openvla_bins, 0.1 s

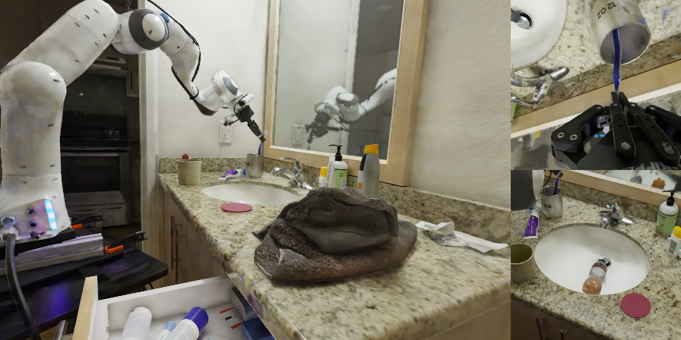R 32 -142 1276, 58 78 24, -2 -28 96, 7. Camera 216, 4 -99 -14

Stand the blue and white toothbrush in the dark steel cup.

128 131 128 128 128 128 1
